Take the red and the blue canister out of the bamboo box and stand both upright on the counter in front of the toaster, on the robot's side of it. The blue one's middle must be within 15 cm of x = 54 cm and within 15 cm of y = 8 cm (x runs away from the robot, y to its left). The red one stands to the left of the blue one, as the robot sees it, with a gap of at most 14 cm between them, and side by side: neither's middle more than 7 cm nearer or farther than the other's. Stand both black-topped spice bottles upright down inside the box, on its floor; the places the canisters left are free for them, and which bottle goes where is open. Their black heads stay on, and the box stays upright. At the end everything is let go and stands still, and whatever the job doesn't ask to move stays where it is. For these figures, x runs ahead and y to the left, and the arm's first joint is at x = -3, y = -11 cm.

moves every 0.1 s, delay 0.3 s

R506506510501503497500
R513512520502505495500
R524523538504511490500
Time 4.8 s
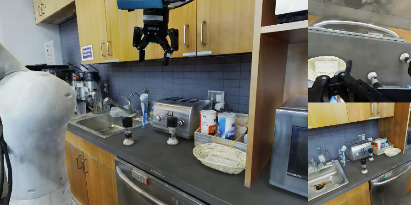C511 R500501399491598517418483555086e415442311

R533533553506515486500
R538540563507518484500
R541544566507519483500
R544545566507520483500
R547545565507521482500
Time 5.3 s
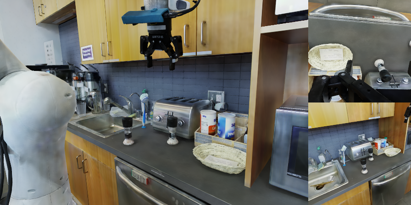C511 R508506411504597524422488562086e416440315

R549545565506521482500
R550545566507521482500
R548542563507519483500
R537532550506514489500
R533526545505512491500
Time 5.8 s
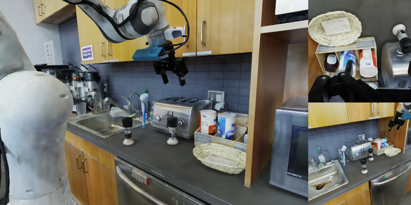C511 R523522436534590529438498578086e425434332

R530517539506511493500
R531516540506511491500
R529514539507510492500
R533520546507512490500
R531516539506511492500
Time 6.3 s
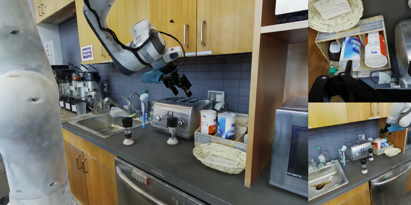C511 R534535452553581526452503588086e439433353

R533518544507512491500
R534519546507512490500
R530517542506511491500
R524515538505509493500
R517509527504506495500
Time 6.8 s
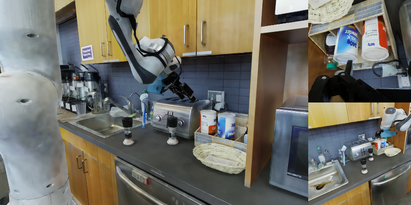C511 R543542464565572524463502593086e456437361

R512502517502503496500
R509498509501502497500
R507495504501502497500
R505495503501501497500
R504496502
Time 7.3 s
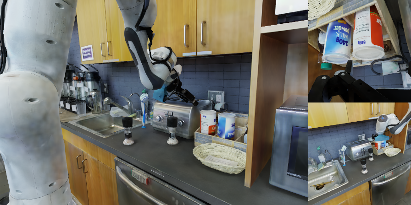C511 R549547474570568522471500596086e468443368

R503497502
R502498501
hold
hold
hold
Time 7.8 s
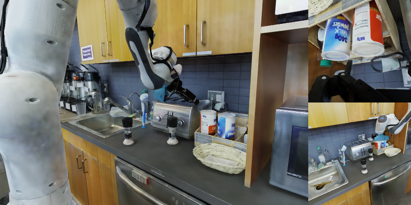C511 R550546475572566522471500596086e468443369

hold
hold
hold
hold
R509511502499500502500
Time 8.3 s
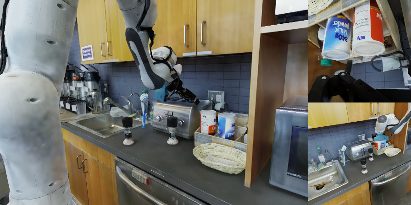C511 R550546475573565522472500596086e469444369

R518521504499500504500
R528531504498500506500
R533537504497499507500
R531535507498498506500
R526531510499497505500
R521524512499497503500
R517518512499496502500
R515515511500496501500
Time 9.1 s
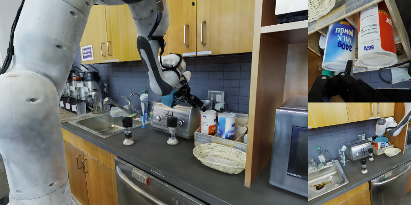C511 R559556474570569518475500597086e477449372

R514513510500496501500
R513512508500497501500
R512511507
R510509507500497501500
R508507506500497501500
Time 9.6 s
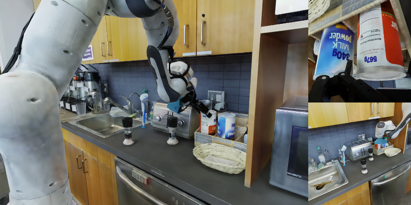C511 R566563476569570518474500597086e484456375

R506504505500497501500
R504503504500497501500
R503501504500497501500
R501500504500497501500
R500499504500497501500
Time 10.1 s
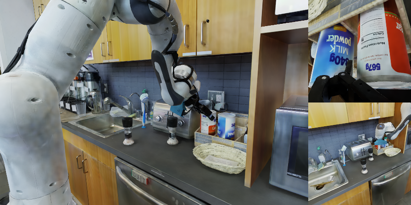C511 R569567477569570518474500597086e486459376

R500498503500497501500
R500499503500497501460
R500499502499497501460
R501499501499497501460
R501500500499498500460
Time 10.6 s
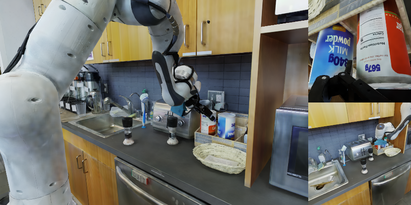C511 R570567477569570519474500597085e487459376

R501490500500499500460
R500481500500500500460
R501467500
R501453500
R501440499
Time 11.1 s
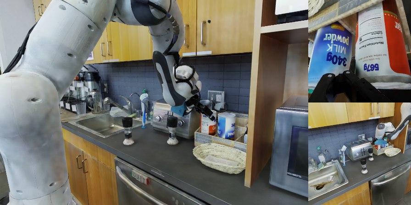C511 R570567478568571520471500596077e487459376

R500434498
R498434496
R497438494
R496455492
R495471490
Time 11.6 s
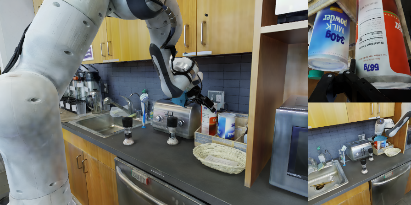C511 R571555480567571521471499596077e484456375

R494484490
R494490489
R495491490
R496489490
R496489491
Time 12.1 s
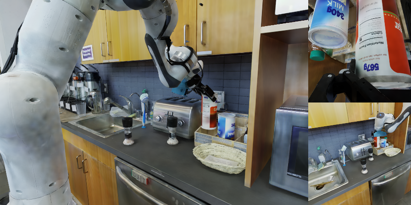C511 R571544481567571522470499596077e480452372

R497490493
R498494495
R499497497
hold
R501502500
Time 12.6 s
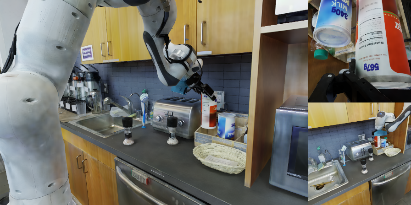C511 R570542479568571521471499596077e479450371

R502502501
R502502502
R502501502
R501501503
R501501503
R501501503
R501501503
R501501503
R501501503
R501501503
R501501503
R501500503
R501500502
R501499502
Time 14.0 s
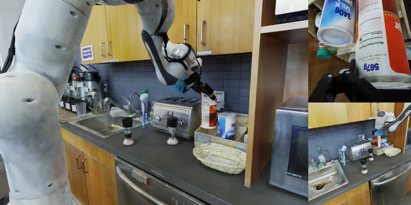C511 R570542477568571520472500596077e478449370

hold
hold
hold
hold
hold
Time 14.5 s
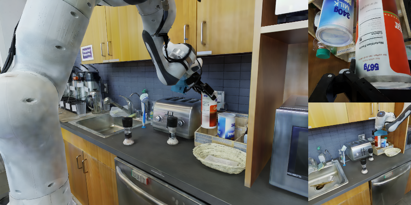C511 R570542478568571520472500596077e478450371

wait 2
R490494499
R480488500
R460474500
R441462497499502500490
R426453494498503499490
R418449490497503498490
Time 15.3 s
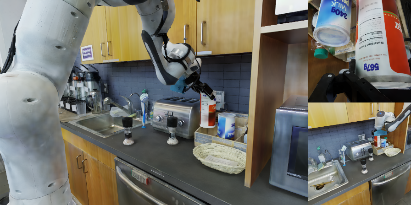C511 R568541480567571521471499596077e476449371

R415455491497503498490
R416462493497504498490
R418476500497504498490
R421486508497505498490
R425500518498505499490
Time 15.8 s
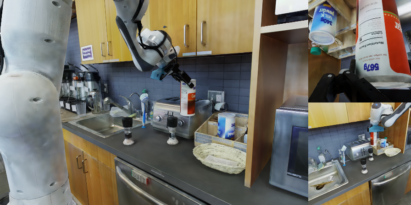C511 R546527486566571522472497596077e463441369

R429510527499505499490
R437521536500505500490
R443530544501505500490
R452541551501505500490
R458549555501505500490
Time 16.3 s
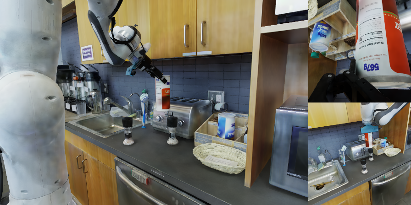C511 R514521493568571519473501596077e451438369

R463556557501505500490
R466559558501505500490
R470561556501505499490
R471562553501505499490
R480560542501505498490
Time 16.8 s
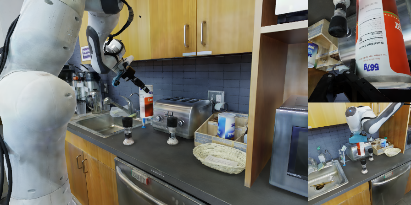C511 R489537511568572517475500597077e456449388

R487558532501504498490
R497547520501504498490
R503536512501504498490
R506523507501503498490
R506514504502502497490
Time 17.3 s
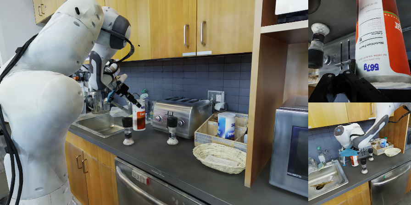C511 R478559525567572515477501597077e456466406

R505506503502502497490
R503502502502502498490
R502502501502502498490
R502502501
R502502500
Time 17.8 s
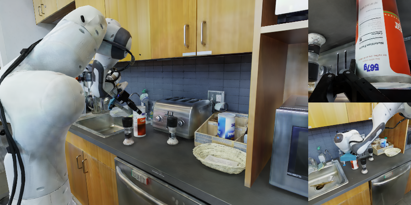C511 R478569528568572514479501598077e456473411

R502502500
R502502500
R502502500
R502502499
R502502499
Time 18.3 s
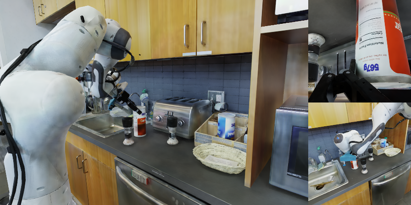C511 R478570529569571514480500598077e456474412

R501501499
R501501499
R501501499
R501501499
R501501499
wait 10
R500501499499500500514
R500501499499500500510
R500501499499500500510
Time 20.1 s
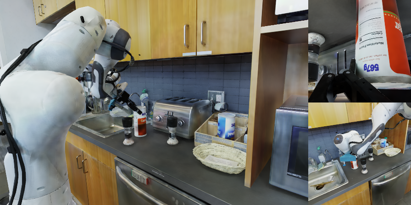C511 R479570529569571514481500598077e455474412

R499501500500499501506
R495489500
R493477499
R487464498
R481454495
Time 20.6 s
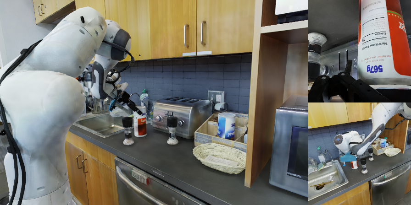C511 R480570528570570513481501598086e455474412

R479451488
R480452481
R502464468
R524475457
R550487445
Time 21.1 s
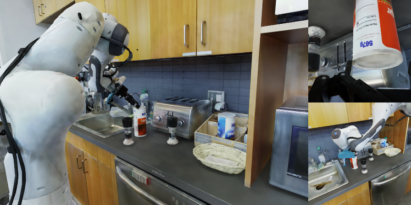C511 R476559529569570515481498598086e454470409

R566494439
R574497435498498502500
R573497433499498501500
R570496433
R566495435499497501500
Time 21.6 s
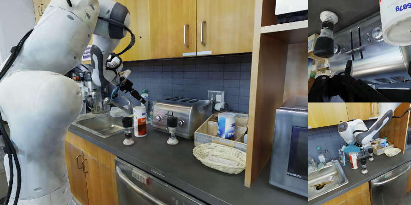C511 R490552518570570513482499598086e457459400

R565494436499496500500
R565494438500496500500
R565494438500497500500
R565495439500497501500
R564495441500497501500
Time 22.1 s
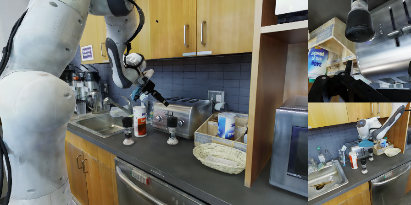C511 R520552497570570512483500599086e463450386

R564495443500496501500
R563496445500496501500
R561496446500497501500
R553496453500497501500
R545496460501497501500
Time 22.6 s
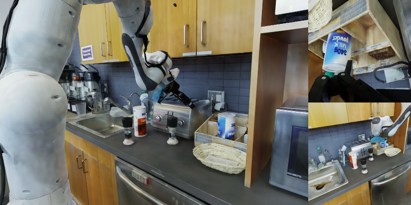C511 R550552476570570512483500599086e467446376

R531496472501497501500
R521496482501496500500
R509496493501496500500
R501497500501497501500
R497498503501497501500
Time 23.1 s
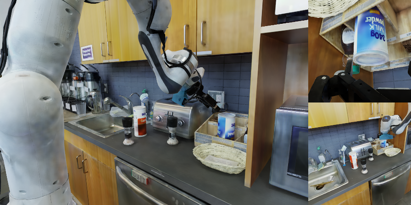C511 R571552458570571511483501599086e472446370

R496498503501497501500
R496498503501497501500
R496498503501497501500
R496498502
R498499500
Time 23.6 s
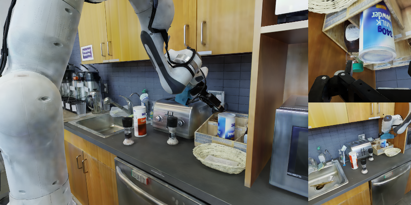C511 R573551457570570512482501598086e473446370

R498499498
R499499498
R498499498
R498499498
R498499498
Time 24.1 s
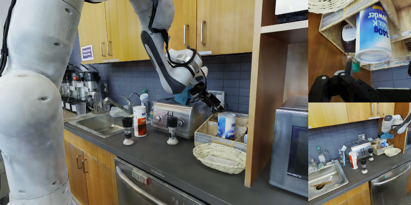C511 R573551458569571514480500598086e473446369

R498499498
R498500498
R498500499
hold
hold
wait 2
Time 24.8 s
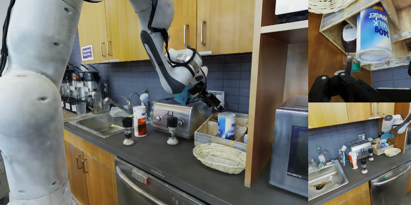C511 R572551458569571514480500598086e473446369

R508511503
R516521506
R521528508
R525531510
R526530512
R526526513
R525523513
R524520513503501500500
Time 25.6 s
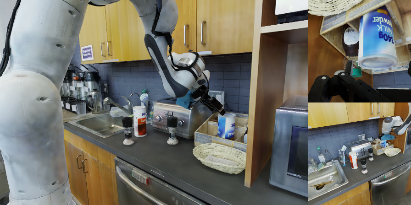C511 R575556457569571513479502598086e476448370

R522519512503501500500
R520518511
R518516510
R516515509
R514512509
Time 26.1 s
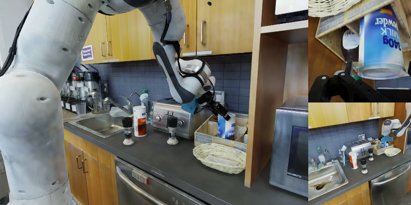C511 R581562458569572513480502598086e481453373

R512511508
R510509508
R508508507
R507507507
R507507507
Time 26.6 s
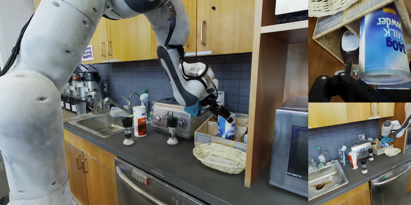C511 R584565459569572513480502598086e484456374

R507507507502500499460
R507507506502500499460
R506507506502500499460
R504506504501501500460
R501497504501501500460
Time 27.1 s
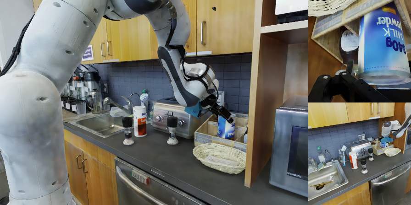C511 R585565459569571513480501598080e484456375

R499488504500500501460
R498474503
R498460502
R498447501
R496439500
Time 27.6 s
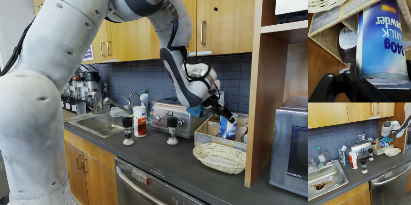C511 R587565460569571514480500598076e485457375

R494438497
R492440494
R491457491497500500490
R490472489496500500490
R489486487496500501490
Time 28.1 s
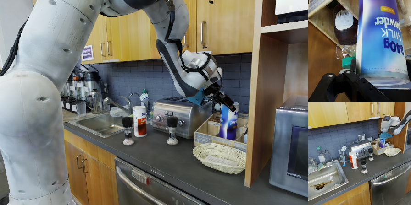C511 R589551463569570516480497598075e482454373

R490492487495500501490
R491493487495500501490
R492491487496500501490
R492490489497500500490
R494491491
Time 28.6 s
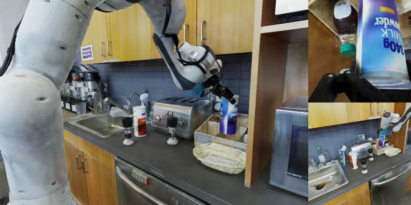C511 R588544464569570516480497598075e479451372

R496495494
R498499497
hold
R501502502
R502502503
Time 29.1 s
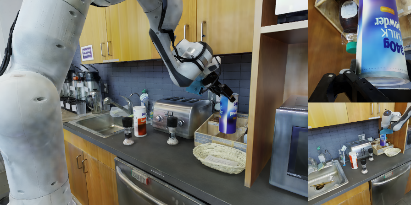C511 R586541460569571514480500598075e477448370

R503501503
R503501503
R503501503
R503501503
R503501503
R503501503
R503501503
R502501503
R501501502
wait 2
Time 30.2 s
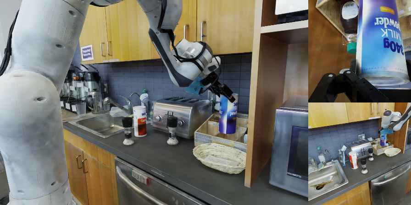C511 R586542460569571514480500598075e477448370

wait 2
R487499502500498500490
R475498503500497500490
R449497505500494500490
R427495504499491500490
R410492501500490499490
R402490497500490499490
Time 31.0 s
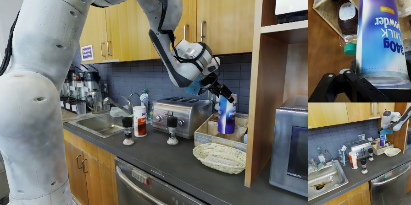C511 R584542462569571515479499598075e476448370

R400489493500491499490
R400489490500491499490
R401490489500491498490
R402490489500490498490
R404493493500490498490
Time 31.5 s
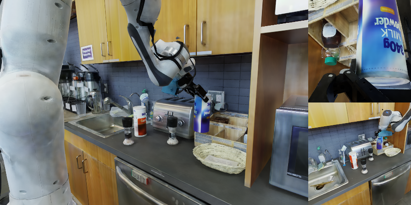C511 R555542469565572525465499594075e464441367

R406494497500490498490
R412501510501489498490
R419506520501489499490
R432515535501490499490
R444522547500490498490
